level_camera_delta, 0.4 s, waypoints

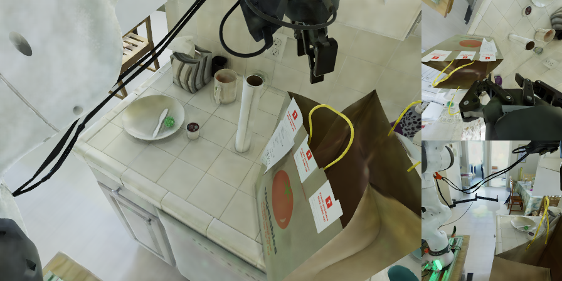R 176 317 422, 26 96 10, -14 -7 99, 69. Camera 762, 0 78 62, 100 0 0

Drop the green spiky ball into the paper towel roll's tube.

R391565555494510500499
